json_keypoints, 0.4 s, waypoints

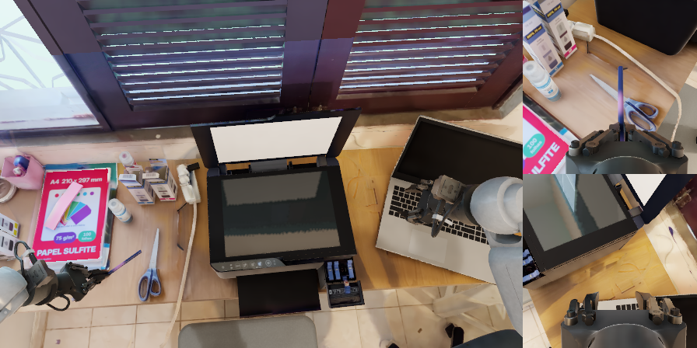R 449 -417 296, 36 18 -91, 86 -43 25, 55. L 359 330 148, 28 -42 -86, -83 -56 0, 8. Camera 136 -53 1203, 41 -3 -91, -7 -100 0
{"right": {"points": [405.6, -439.0, 405.7, 416.4, -400.6, 286.4, 481.6, -433.2, 305.6]}, "left": {"points": [324.5, 380.7, 250.8, 347.1, 322.3, 147.5, 370.1, 337.8, 147.5]}}

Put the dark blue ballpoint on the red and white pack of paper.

{"right": {"points": [405.7, -439.0, 405.6, 416.1, -400.5, 286.3, 481.7, -433.3, 305.5]}, "left": {"points": [395.9, 496.6, 229.5, 435.6, 450.1, 125.8, 448.5, 465.3, 125.8]}}
